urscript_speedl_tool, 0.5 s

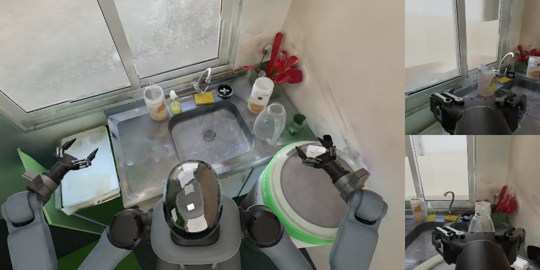R 419 837 420, -40 23 89, 92 3 40, 103. L -455 844 414, 38 25 89, 92 2 -40, 103. Camera 1119, 0 88 47, 100 -1 0

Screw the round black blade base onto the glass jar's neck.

speedl(in_tool([0.021, -0.049, 0.051, 0.13, 0.03, 0.02]), a=5) # right
rq_move(0) # right
speedl(in_tool([-0.005, 0.069, 0.107, -0.16, -0.03, 0.04]), a=5) # left
rq_move(0) # left
